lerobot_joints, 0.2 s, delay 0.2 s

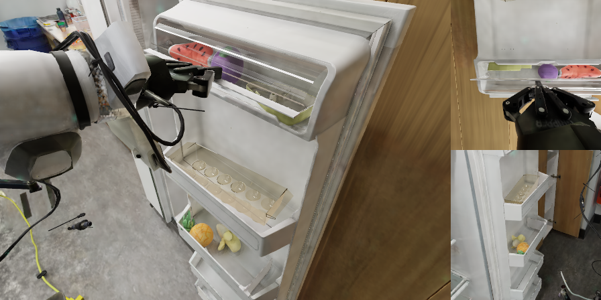R joints 13 -10 -17 -98 26 163 -30, 696 -71 718, 97 7 -25, -7 100 0, 0. Camera 438 -421 915, 47 60 -65, 77 -64 -3
{"j1.pos": 13.2, "j2.pos": -9.7, "j3.pos": -17.3, "j4.pos": -97.6, "j5.pos": 26.4, "j6.pos": 162.9, "j7.pos": -29.9, "grip.pos": 0}

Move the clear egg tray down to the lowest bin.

{"j1.pos": 12.2, "j2.pos": -18.3, "j3.pos": -15.2, "j4.pos": -107.8, "j5.pos": 24.2, "j6.pos": 164.7, "j7.pos": -29.7, "grip.pos": 0}
